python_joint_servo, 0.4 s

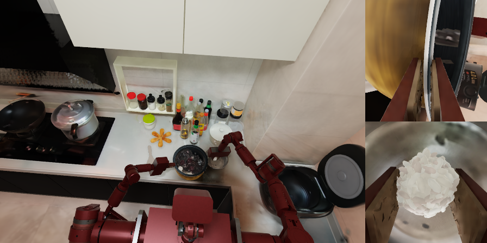R joints -20 87 27 -32 61 80 14, 577 -194 28, 7 10 -99, 19 -98 -8, 30. L joints 64 88 -62 -102 -47 66 -62, 441 100 136, 38 -82 -42, 18 -38 91, 4. Camera -95 33 1224, 64 2 -77, 7 -100 3
right.servo_j([-0.353, 1.516, 0.477, -0.564, 1.067, 1.394, 0.247])
right.gripper.move(0.030)
left.servo_j([1.108, 1.545, -1.086, -1.781, -0.819, 1.152, -1.084])
left.gripper.move(0.004)

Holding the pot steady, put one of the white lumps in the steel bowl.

right.servo_j([-0.353, 1.516, 0.477, -0.567, 1.067, 1.394, 0.247])
right.gripper.move(0.047)
left.gripper.move(0.000)
